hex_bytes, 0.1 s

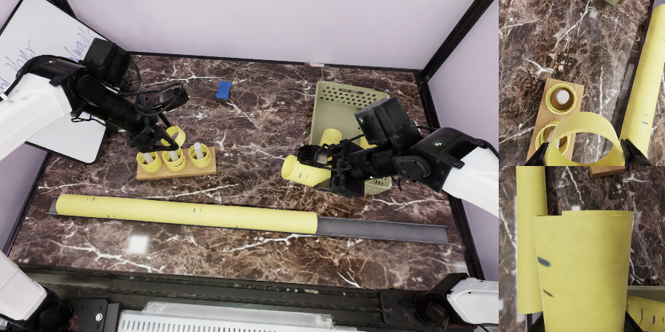R 164 563 266, -54 82 19, 17 -12 98, 52. L -165 548 351, 61 79 4, 32 -19 -93, 52. Camera 724, 2 89 46, 100 -2 0

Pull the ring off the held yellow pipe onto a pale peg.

7597BF7CD83A7877F1DF17917BD80184E7757F3E03
